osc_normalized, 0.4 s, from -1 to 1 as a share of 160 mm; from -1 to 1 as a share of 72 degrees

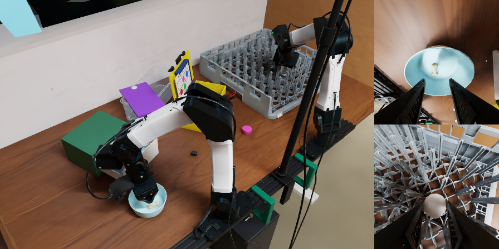R 377 -500 98, 24 -60 -76, -93 -37 -1, 39. L 196 409 62, -4 -14 -99, 97 -24 0, 43. Camera -356 698 881, 58 -48 -66, -63 -77 0

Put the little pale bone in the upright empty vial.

[0.000, 0.000, 0.000, 0.000, 0.000, 0.000, 1.00, 0.000, 0.003, -0.001, 0.000, 0.000, 0.002, 0.12]
